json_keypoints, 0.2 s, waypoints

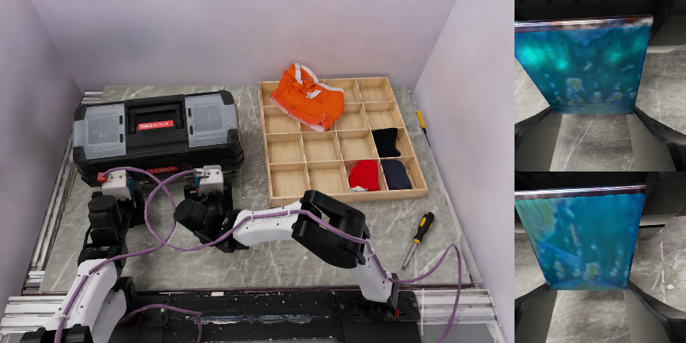R 290 117 63, 93 12 -36, 11 -99 -4, 65. L 263 330 61, 88 10 -46, 11 -99 -1, 65. Camera -180 16 949, 52 -3 -85, -2 -100 2
{"right": {"points": [179.0, 102.9, 106.3, 285.2, 159.8, 65.0, 295.0, 75.2, 61.6]}, "left": {"points": [157.3, 318.2, 116.3, 267.8, 288.3, 60.8, 258.5, 372.4, 61.6]}}

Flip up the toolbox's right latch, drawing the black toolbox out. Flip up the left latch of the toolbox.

{"right": {"points": [178.9, 102.4, 110.7, 286.4, 154.0, 69.5, 295.1, 76.6, 68.8]}, "left": {"points": [160.5, 319.5, 121.9, 271.7, 294.3, 68.0, 262.4, 371.2, 68.6]}}
